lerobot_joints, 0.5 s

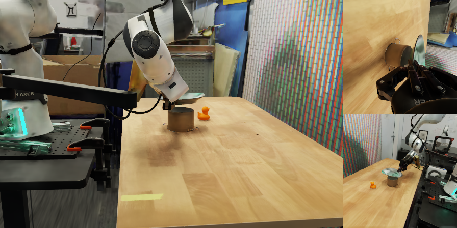R joints -22 13 10 -146 80 126 -66, 444 82 112, 24 79 -56, 14 55 83, 5. Camera 384 -1047 339, 4 97 -23, 100 -4 1
{"j1.pos": -22.4, "j2.pos": 13.2, "j3.pos": 10.5, "j4.pos": -146.3, "j5.pos": 80.0, "j6.pos": 125.7, "j7.pos": -65.8, "grip.pos": 6}

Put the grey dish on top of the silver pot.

{"j1.pos": -23.9, "j2.pos": 17.4, "j3.pos": 9.4, "j4.pos": -144.5, "j5.pos": 78.1, "j6.pos": 122.9, "j7.pos": -68.0, "grip.pos": 0}
